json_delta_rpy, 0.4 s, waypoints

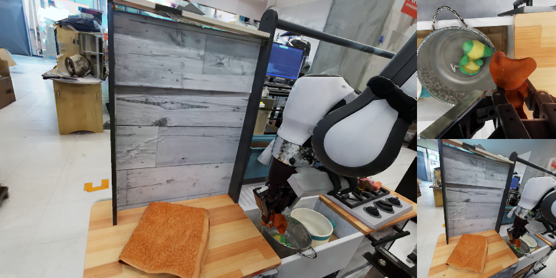R 555 142 166, 1 -1 -100, 0 100 -1, 27. Camera 261 481 514, 84 -38 -38, -35 -92 15

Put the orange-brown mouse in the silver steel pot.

{"arm": {"position": {"x": 3.2, "y": -76.4, "z": -9.9}, "rotation": {"roll": 0.7, "pitch": 0.6, "yaw": 14.0}, "grip": 0.00}}
